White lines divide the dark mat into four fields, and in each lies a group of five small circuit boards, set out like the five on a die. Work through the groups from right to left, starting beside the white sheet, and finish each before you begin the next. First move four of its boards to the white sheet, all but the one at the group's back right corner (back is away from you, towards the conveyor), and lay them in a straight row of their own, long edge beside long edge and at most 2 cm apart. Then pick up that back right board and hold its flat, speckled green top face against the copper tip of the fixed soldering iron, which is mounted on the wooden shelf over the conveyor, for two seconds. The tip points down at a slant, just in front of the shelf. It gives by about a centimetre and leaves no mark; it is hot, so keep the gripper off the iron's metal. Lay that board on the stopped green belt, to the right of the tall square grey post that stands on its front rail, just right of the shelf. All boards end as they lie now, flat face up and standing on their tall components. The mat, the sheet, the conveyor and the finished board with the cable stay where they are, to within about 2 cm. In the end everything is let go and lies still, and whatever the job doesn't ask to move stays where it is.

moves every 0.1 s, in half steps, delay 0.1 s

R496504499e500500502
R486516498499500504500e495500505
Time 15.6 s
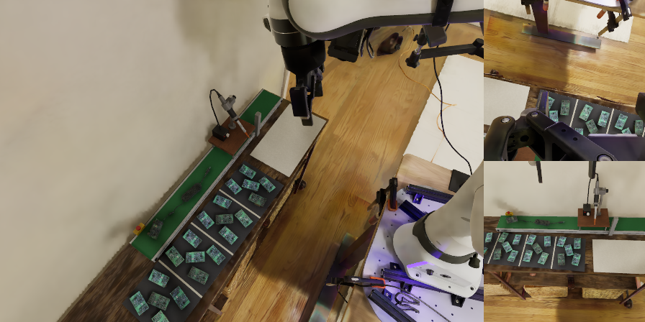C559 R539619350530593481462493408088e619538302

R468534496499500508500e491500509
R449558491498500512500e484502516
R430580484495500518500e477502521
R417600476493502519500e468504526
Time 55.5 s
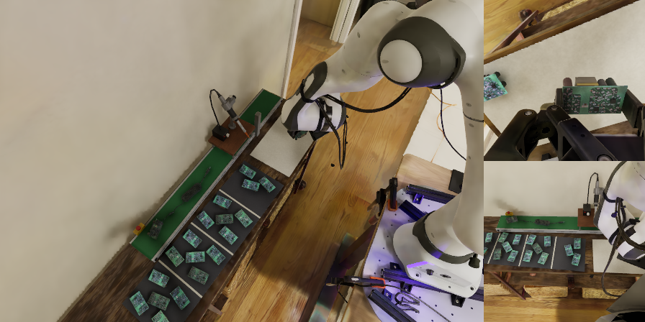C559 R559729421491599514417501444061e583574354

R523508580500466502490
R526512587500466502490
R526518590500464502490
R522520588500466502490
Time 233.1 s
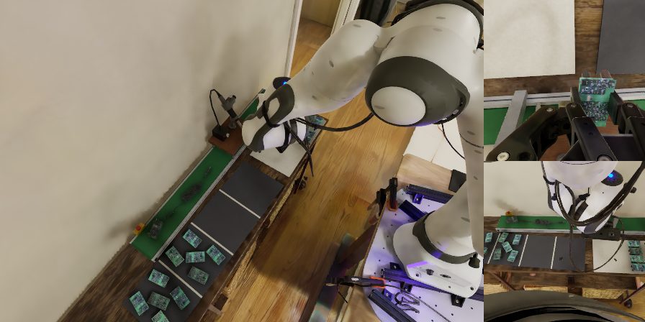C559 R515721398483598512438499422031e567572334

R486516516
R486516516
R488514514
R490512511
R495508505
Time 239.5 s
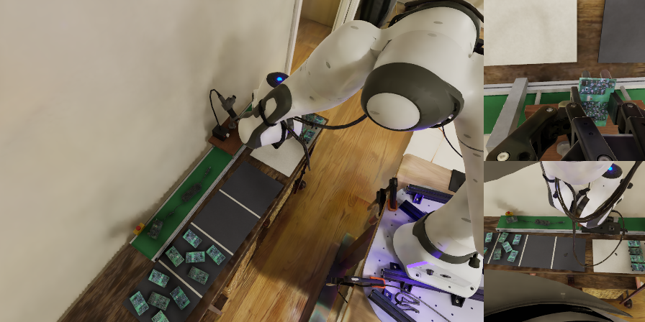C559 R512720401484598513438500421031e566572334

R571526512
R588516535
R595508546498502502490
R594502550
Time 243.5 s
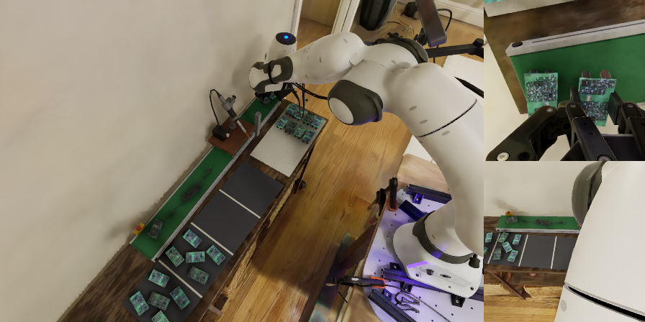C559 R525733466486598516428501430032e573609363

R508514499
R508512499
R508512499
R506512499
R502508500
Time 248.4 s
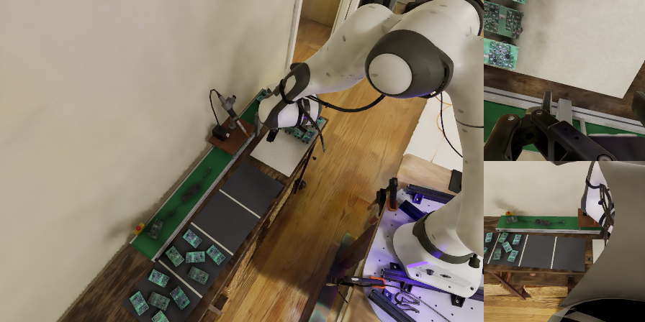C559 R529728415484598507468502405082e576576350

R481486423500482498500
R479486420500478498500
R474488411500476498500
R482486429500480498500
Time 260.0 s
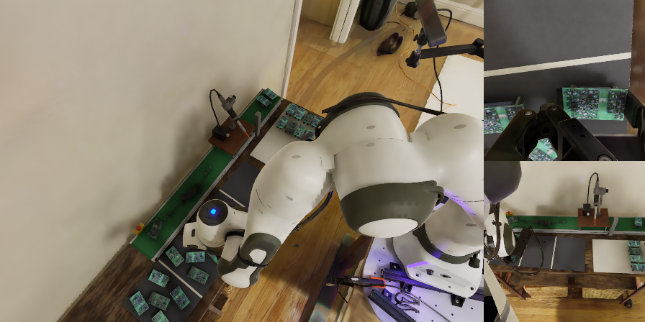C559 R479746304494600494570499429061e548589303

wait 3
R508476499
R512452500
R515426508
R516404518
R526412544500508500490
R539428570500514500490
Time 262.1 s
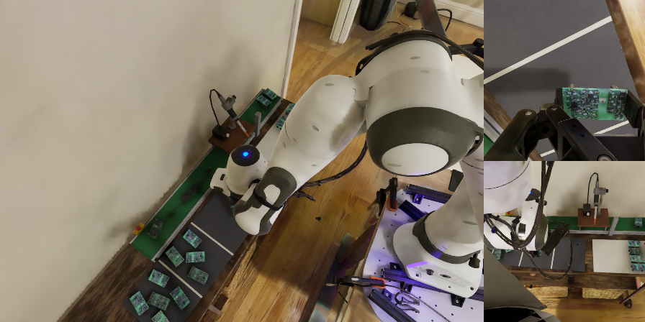C559 R499733338494600495540498409061e558574319

R527484566504532503490
R531484569504532503490
R530484571503534505490
R535484582503538505490
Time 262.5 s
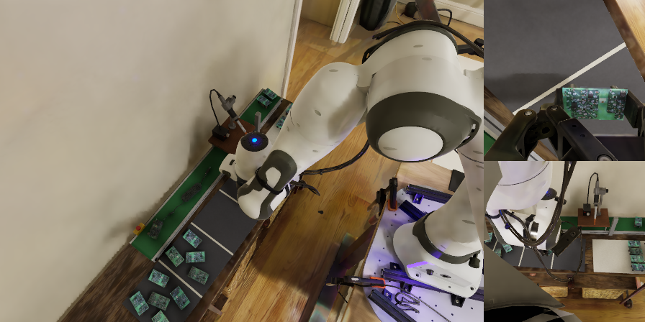C559 R504733348494600496529498404061e560573323

R529484567504532503490
R530484571502532502490
R532482573502536502490
R535482582504538503490
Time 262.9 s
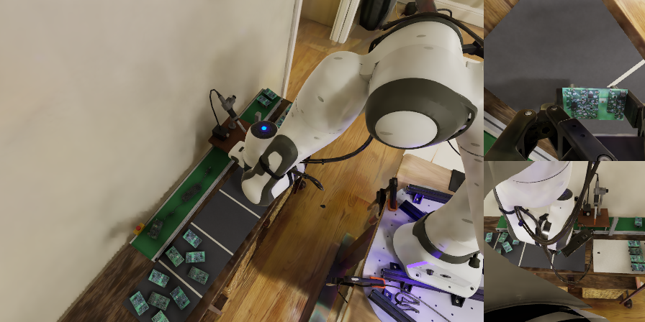C559 R510733359493600497514498401061e563573328

R529484567504532503490
R531484569504532503490
R532484573502534502490
R537484584502538502490
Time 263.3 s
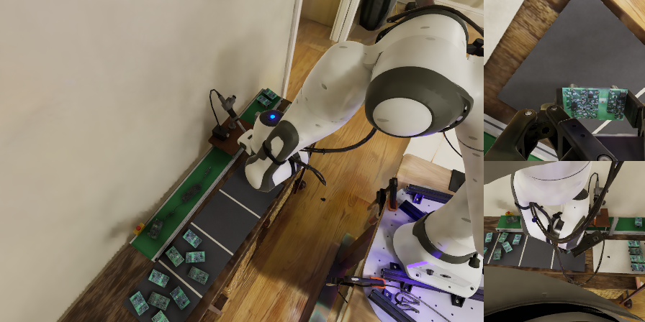C559 R515732368493600498502498400061e564573331

R527484568502532502490
R526486572502532502490
R526486576502534502490
R528486587502538502490
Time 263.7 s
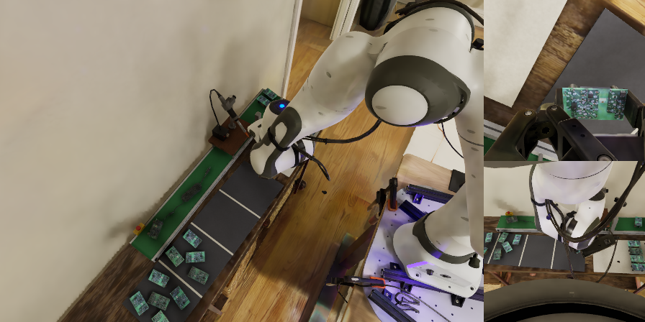C559 R522732378493600500488499401061e567573335

R516486573502532502490
R517488577502532502490
R519490579500534502490
R524494590500538502490
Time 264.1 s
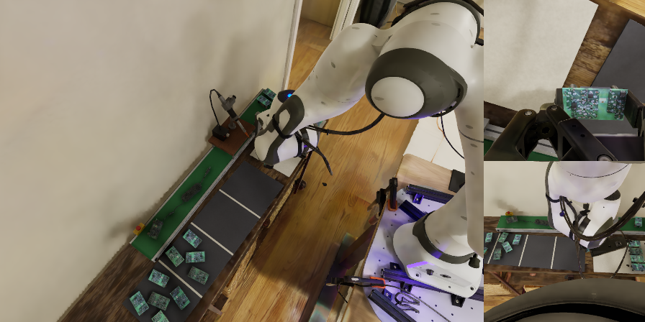C559 R528731388493600502474500403061e569572338

R516496575500532502490
R517500581502532502490
R518504585502534502490
R523506596502538500490
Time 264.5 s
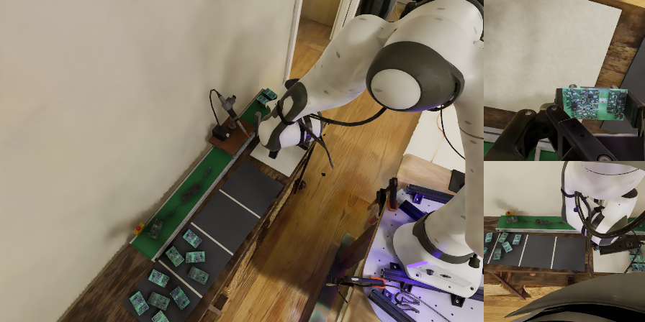C559 R533729398493600503461500408061e571573341

R515510583500530500490
R516516587502526500490
R515522591502522502490
R520528598502520502490
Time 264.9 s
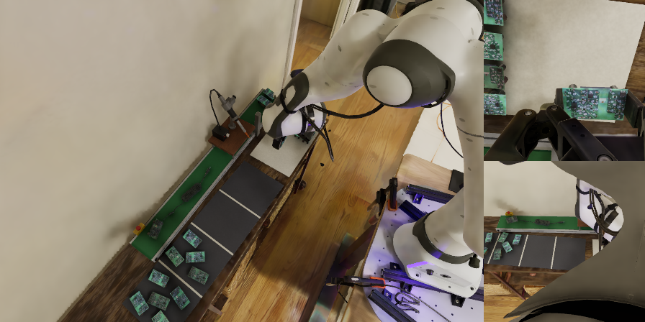C559 R538730408493600503450500413061e572574345

R513524581502516502490
R507538566502512500490
R497548550502508500490
R492554541
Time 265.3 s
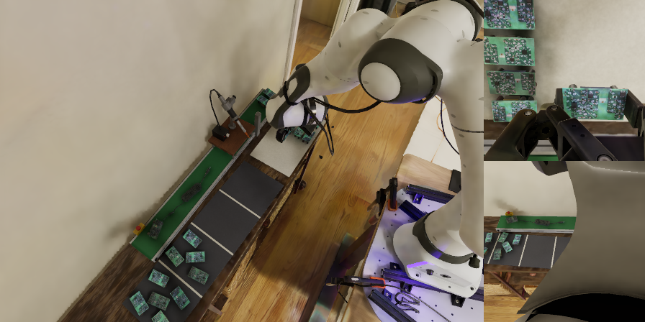C559 R543733417493600504445499417061e574579350

R487554535
R486548530
R484538528
R482530526
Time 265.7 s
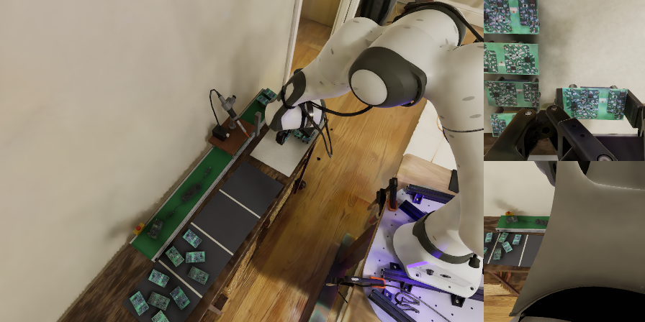C559 R544740418495600503444499417061e572584353

R484526526503502505490
R484520526505502505490
R486520528505502505490
R486520526506502503490
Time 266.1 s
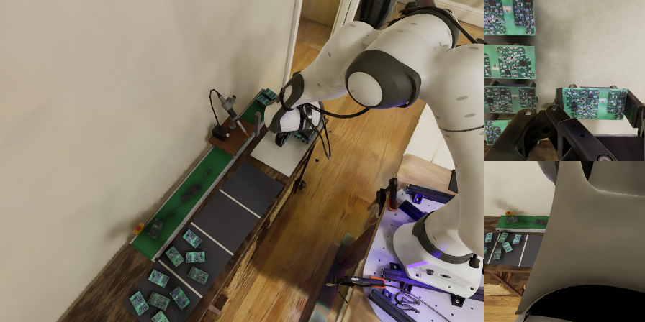C559 R543742418494600502444499417061e572587354

R488520525506502503490
R489520521506502503490
R489516521506502503490
R489512523506502503490
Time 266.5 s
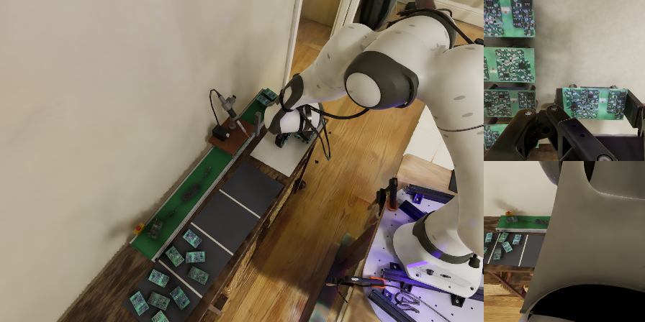C559 R544744418494600502444499417061e572588354

R488510525506502503490
R488508525506502503490
R488508525506502503490
R488508525506502503490
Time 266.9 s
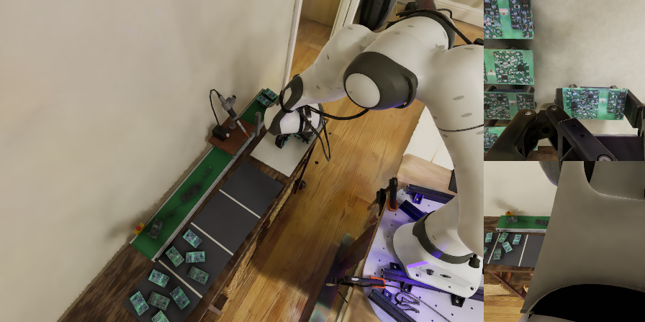C559 R544744418494600502444499417061e571588354

R489508521
R492508515
R497506510
R499502504
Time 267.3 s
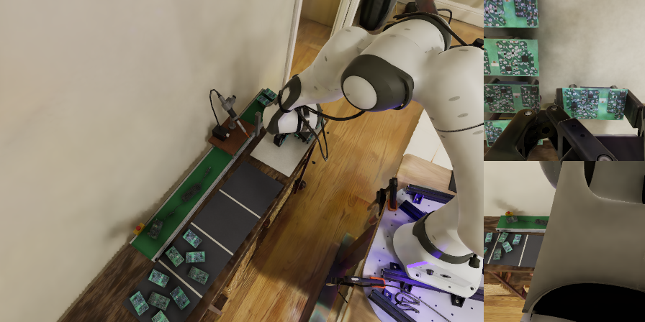C559 R542745420493600505443500418061e571590355

hold
R502496498
R502494498
R502494498
R502494498
R502494498
R502494498
R502494498
R502494498
R502494498
R502494498
R503496496
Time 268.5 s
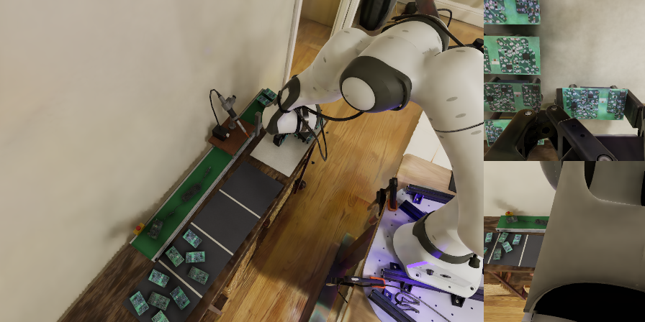C559 R542746421493600505443500418061e571591355

R503498496
R503498494
R503500494
R503500494
R503500494498500500515
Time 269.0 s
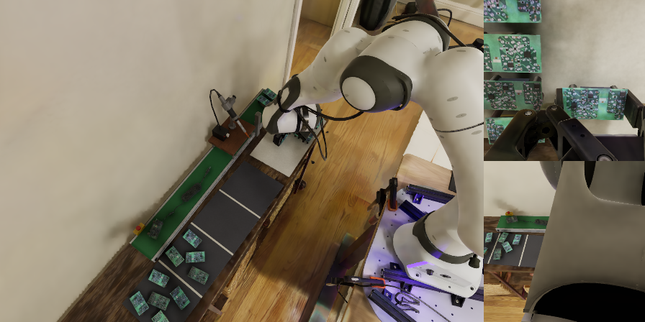C559 R542745421493600505443500418061e571590355

R503498494498500500515
R501498496498500500515
R500498498500500500509
hold
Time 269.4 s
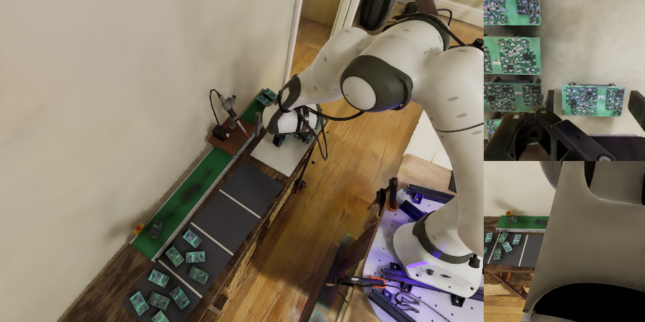C559 R542745421493600505443500418076e571590355

hold
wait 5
R501482496
R503464492
R491440477
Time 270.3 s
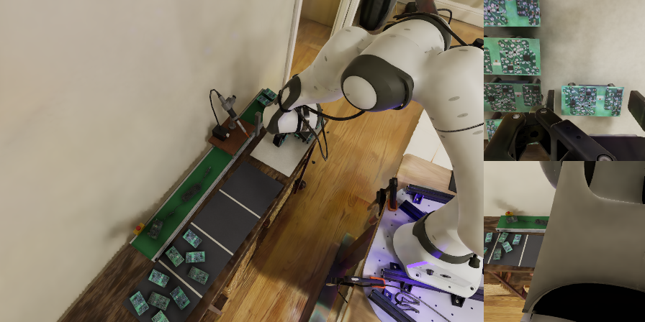C559 R542745421493600505443500418076e571589354

R477422464
R458430441498502500500
R446446428
R441464419496506497500
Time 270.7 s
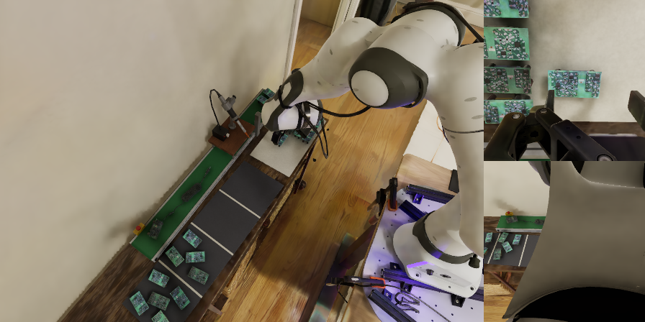C559 R538736416492600504444499417076e571582350

R460482440498506498500
R462492442498508498500
R459498444498510498500
R452498439498510498500
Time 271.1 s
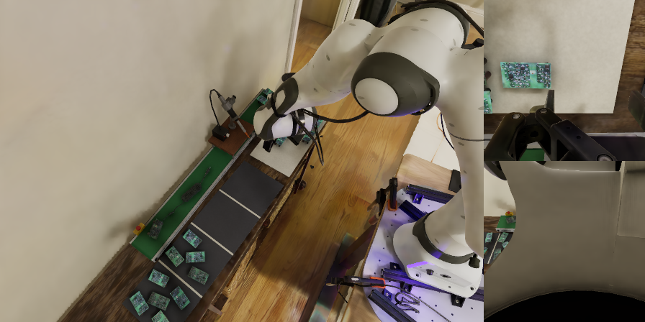C559 R530733405492600502444497417076e568578343

R460496452500508498500
R457494447500508498483
R454492443500510500483
R446492436500510500484
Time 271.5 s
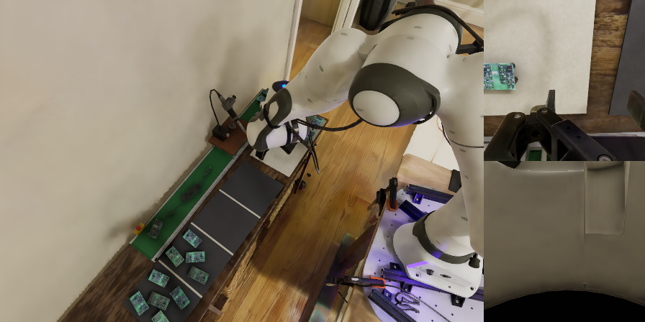C559 R523733397492600501442497418067e565578339

R459492450500510500500
R455492447500510500500
R453492445500510500500
R446492438498510500500
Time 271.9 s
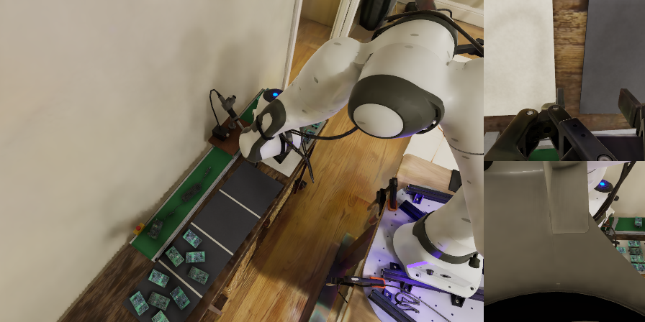C559 R515733386492600500440495420059e562577333

R459494450500508500500
R455494447500508498500
R451494445498510498500
R444494438498510500500
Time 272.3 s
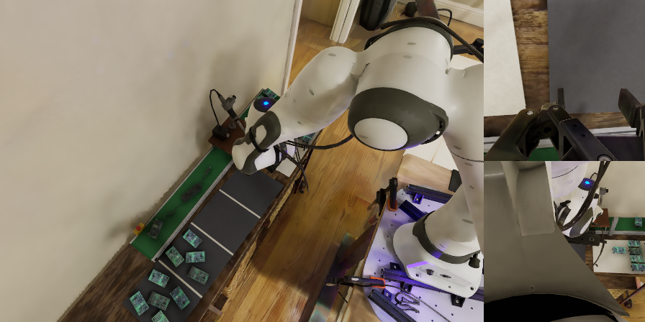C559 R509733378492600499439494421059e560577328

R452494451500508500500
R446494450500508500500
R443496447498510500500
R433496442498510500500
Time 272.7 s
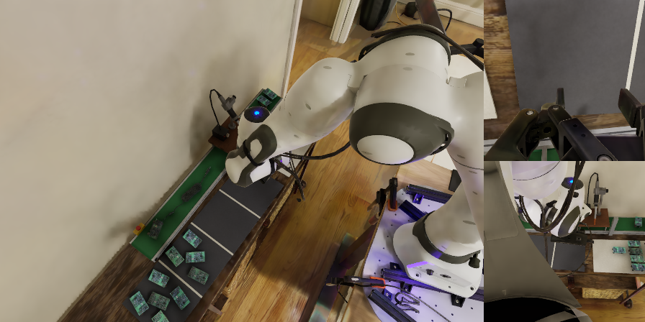C559 R502732367492600498437493422059e557577322

R443496458500508500500
R440498455500508500500
R436500451500508500500
R429502444498510500500
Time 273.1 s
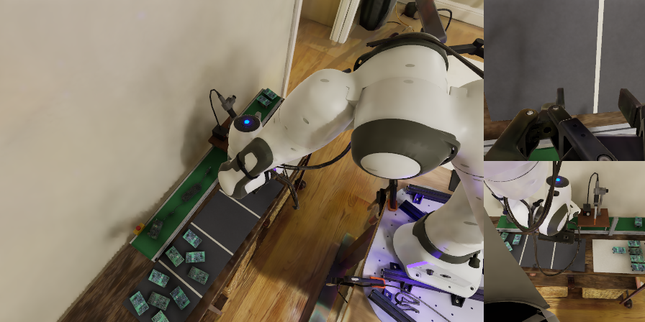C559 R496731359492600497436492423059e556577318

R439504457500508500500
R437508457500508500500
R436512455500508500500
R427514447500508500500
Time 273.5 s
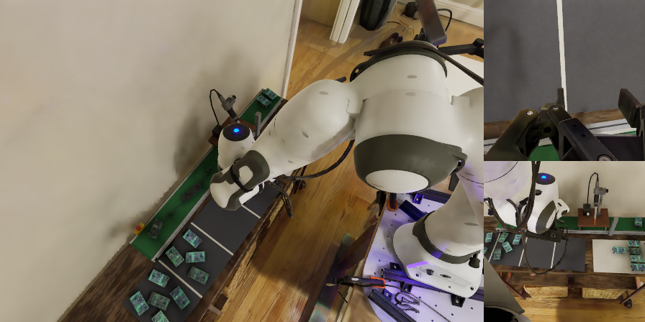C559 R489729350491599495435490425059e555577313

R437516461502508498500
R433518456502508498500
R432520454502508498500
R425520447502508498500
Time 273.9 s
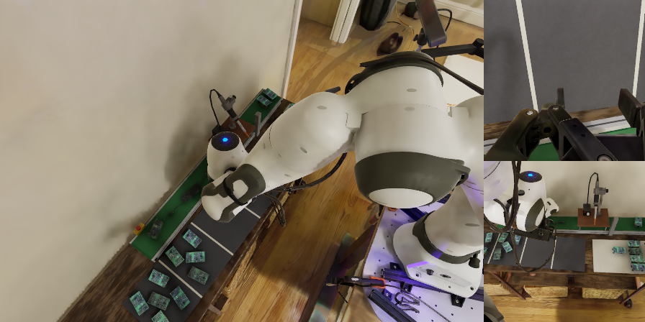C559 R482729341491599493433489427059e553578308

R435520462502506498500
R433520460502506498500
R429520458502506498500
R422518449502508498500
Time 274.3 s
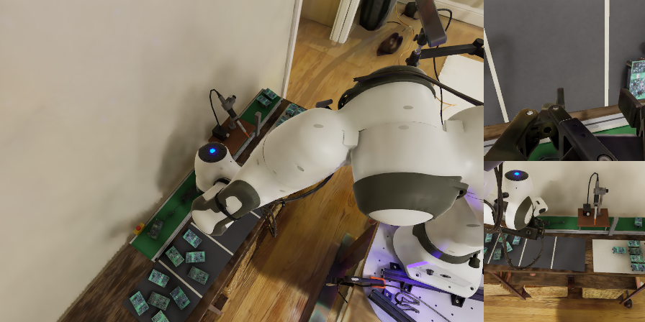C559 R474729332490599491432487428059e552580304

R435518462504506499500
R433520458504506499500
R432522456504506499500
R422520449504506499500
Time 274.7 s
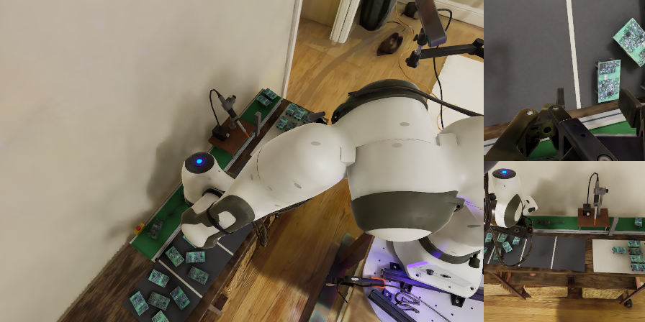C559 R467728323490599490430485430059e550583300

R435520462504506499500
R431522460504506499500
R429524458505506497500
R428524455505506497500
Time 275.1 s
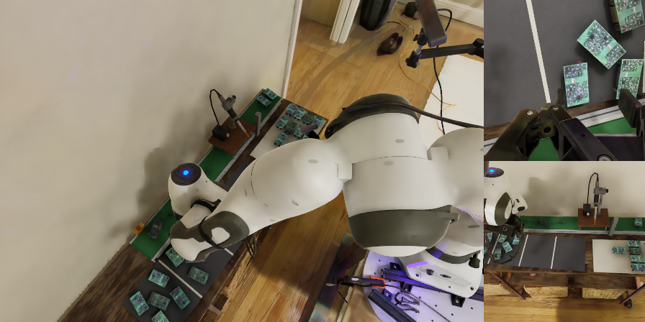C559 R459728314489599488429484432059e549587296

R434524464506504499500
R439530471508504499500
R448534479508502499500
R452534483508502497500
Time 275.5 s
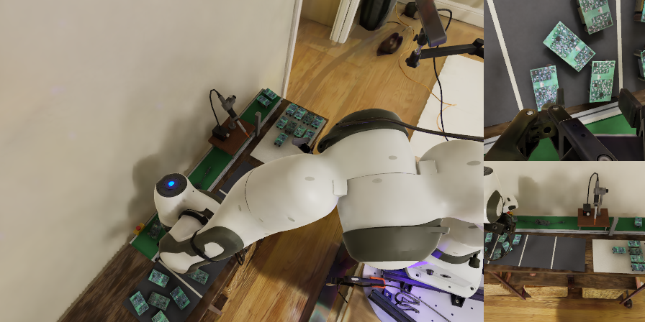C559 R451729306489599487428483433059e547591293

R458532486507502497500
R461528490506504499500
R468526497508504499500
R474528498508502499500
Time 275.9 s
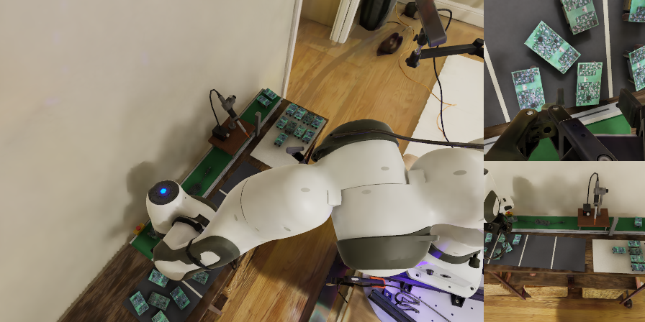C559 R448730304489599487428483433059e546595292

R476530499508502497500
R476534499508502497500
R476536499508502499500
R476534501508502499500
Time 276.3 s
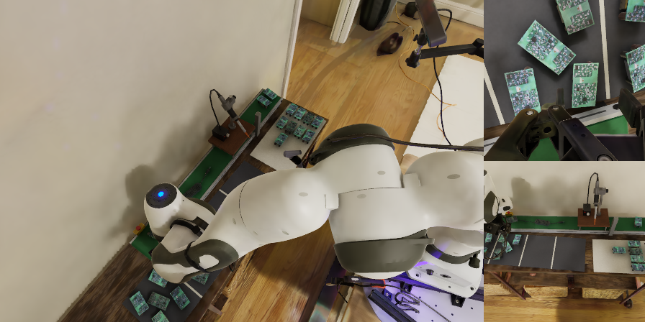C559 R447732303490599487428484433059e545597292

R480530501508502499500
R479524503508502499500
R481522503506504499500
R483520506506504499500
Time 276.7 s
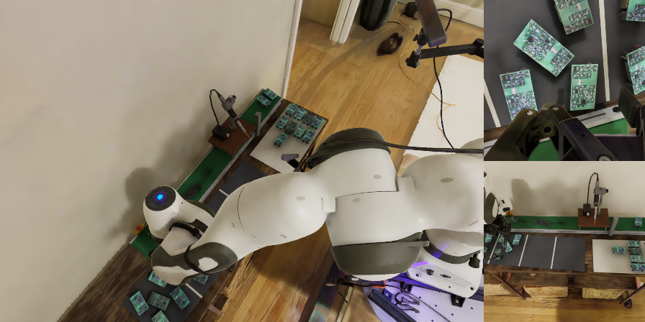C559 R446733302489599487428484433059e544599291

R485518506506502499500
R485518504506502499500
R488512502
R492506501
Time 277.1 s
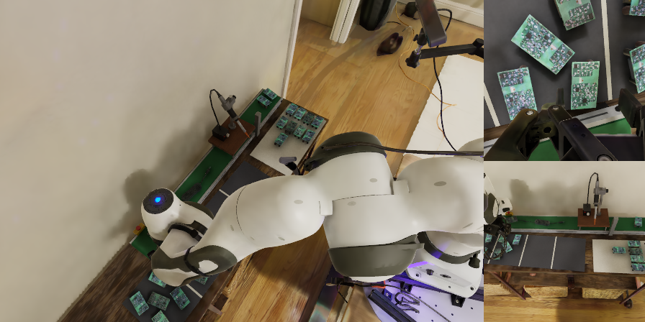C559 R445735303490599489427486433059e544601291

R496500499
R500496500
R502494502
R504494503
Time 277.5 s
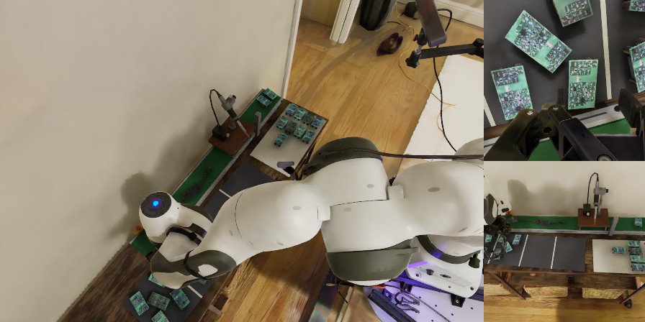C559 R444736303490599491427486433059e544603290

R504496501
R504496499
R504496499
R504496499
R504496499
R504496499
R504496499
R504496499
R504496499
R504498499
R506498499
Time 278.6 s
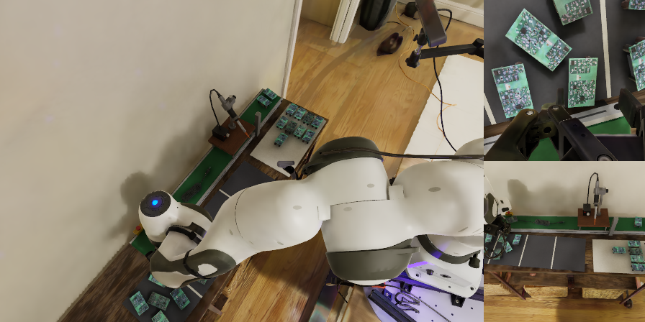C559 R443736303490599491427486433059e544603291

R506500499
R504500499
hold
hold
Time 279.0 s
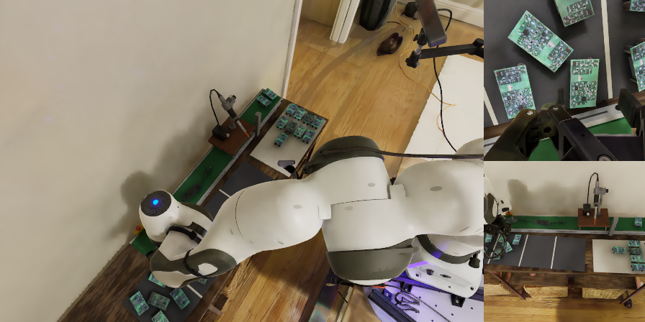C559 R444736303490599491427486433059e544603291

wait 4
R492516501
R488528500
R486530502
R485538504
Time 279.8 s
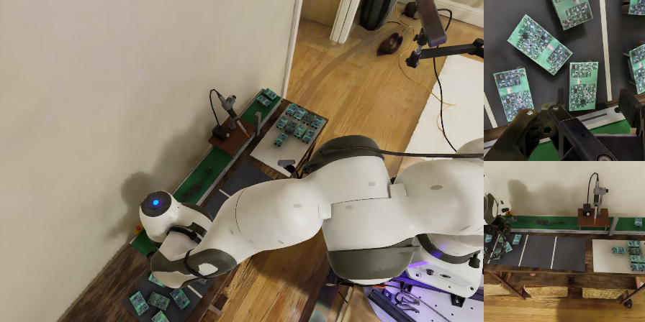C559 R445736302491599490427486433059e544603291

R481544503
R477544503
R475538503
R473536502
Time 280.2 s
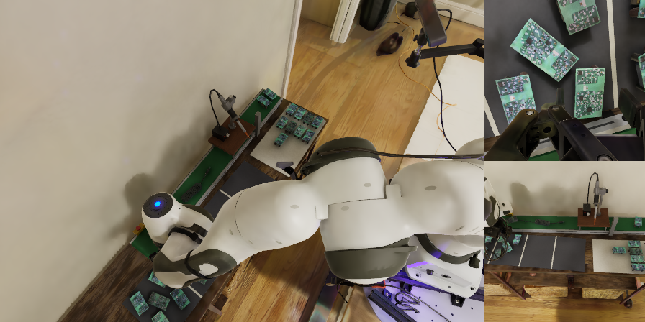C559 R446739302492599490427487433059e543604291

R473536502
R475534503
R479532503
R484530502
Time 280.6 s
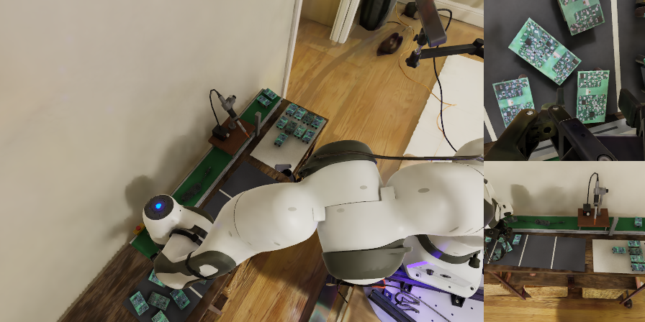C559 R446742302492599490427487433059e543606291

R484526502
R482522501
R481518503
R481518503
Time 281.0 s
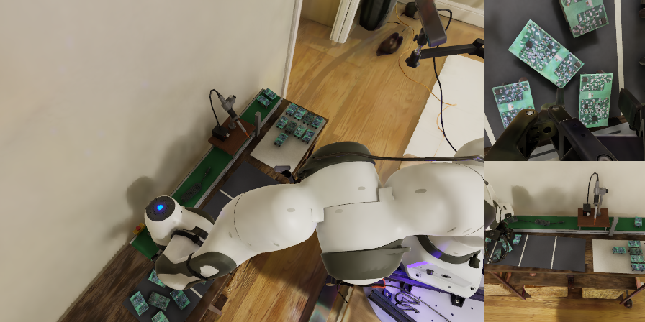C559 R446743302492599490427487433059e543608291

R481518503
R481518503
R482516501
R484514500
R488508500
R492502499
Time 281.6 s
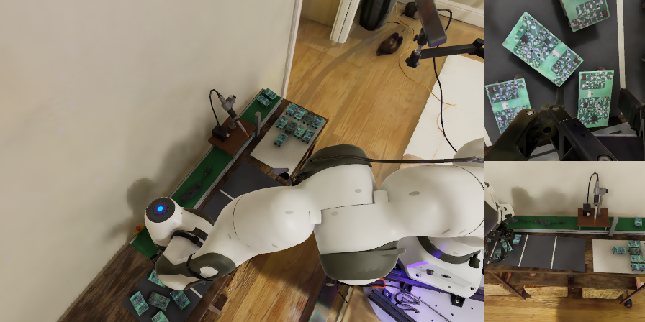C559 R444745303490599491427487433059e542610291

hold
R500494498
R502494498
R504496499
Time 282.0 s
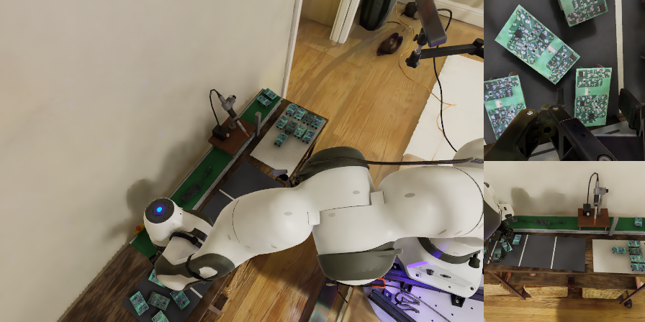C559 R443746303490599491427486433059e542612292

R506496499
R506496499
R506496499
R506496501
R506496501
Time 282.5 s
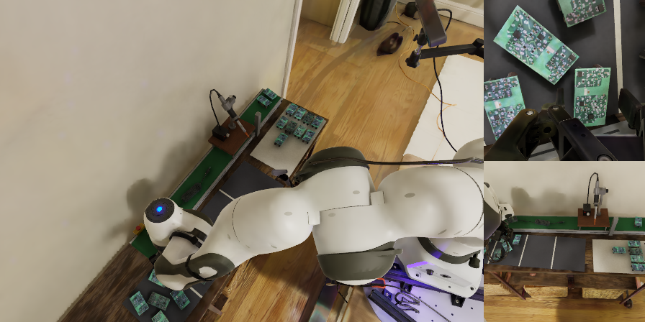C559 R443746302489599490427486433059e542611292

R506496501
R506496501
R506496501
R506496501
R506496501
R506498501
R506498499
R504500499
hold
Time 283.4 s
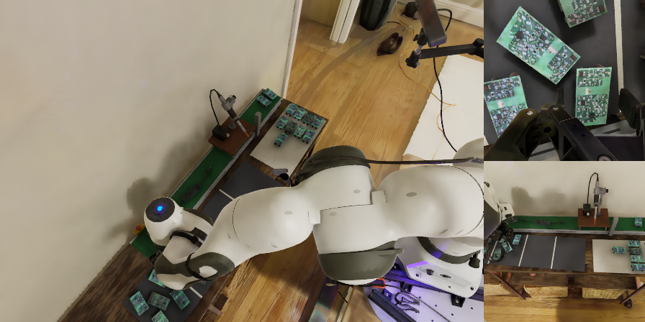C559 R444745303490599490427486434059e542611292

hold
hold
hold
hold
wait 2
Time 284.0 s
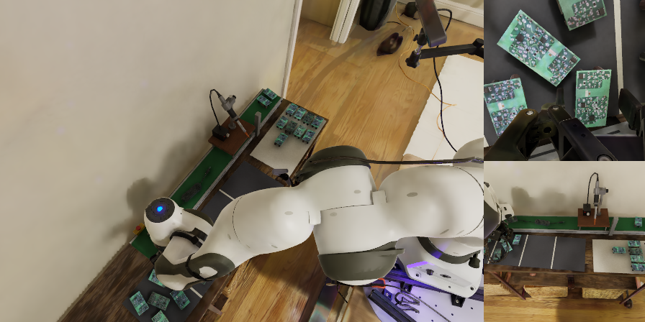C559 R444745302490599490427486433059e542611291

R500500502500498500460
R500500502500498500460
R500500500500498500460
R500500500500498500460
